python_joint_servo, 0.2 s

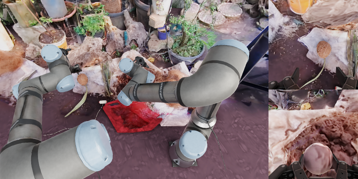R joints -37 -100 -122 -41 60 98, 509 -68 98, 46 -22 -86, -69 -70 -19, 67. L joints -65 -68 -131 -48 88 4, 429 341 223, 37 13 -92, 34 -94 0, 87. Camera -176 -25 942, 56 -2 -83, -4 -100 -1
right.servo_j([-0.639, -1.749, -2.134, -0.714, 1.050, 1.715])
right.gripper.move(0.067)
left.servo_j([-1.131, -1.180, -2.288, -0.844, 1.536, 0.076])
left.gripper.move(0.087)

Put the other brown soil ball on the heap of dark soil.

right.servo_j([-0.630, -1.758, -2.142, -0.697, 1.051, 1.722])
right.gripper.move(0.027)
